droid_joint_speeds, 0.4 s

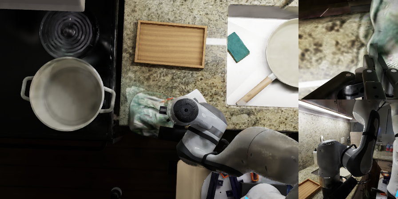R joints 7 12 38 -144 -19 154 69, 316 345 17, 0 0 -100, 11 99 0, 9. Camera 265 449 1400, 7 0 -100, 4 -100 0

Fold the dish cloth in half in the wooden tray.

[-0.22, 0.10, 0.10, 0.37, 0.02, -0.33, -1.19, 1.00]
